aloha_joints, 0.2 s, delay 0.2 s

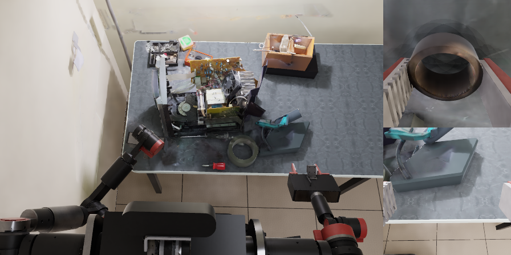R joints 66 -70 -70 -135 27 64 1, 308 -415 201, 76 -2 -65, -1 -100 2, 70. L joints -103 -111 127 -78 12 93 149, 429 139 31, 15 -3 -99, 15 99 0, 41. Camera -39 -47 1383, 38 2 -92, 2 -100 -1
[-1.802, -1.932, 2.219, -1.358, 0.214, 1.627, 2.609, 0.58, 1.149, -1.215, -1.217, -2.352, 0.463, 1.125, 0.021, 1.00]

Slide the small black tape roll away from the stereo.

[-1.754, -1.926, 2.156, -1.419, 0.262, 1.644, 2.653, 0.36, 1.149, -1.215, -1.217, -2.352, 0.463, 1.125, 0.021, 1.00]
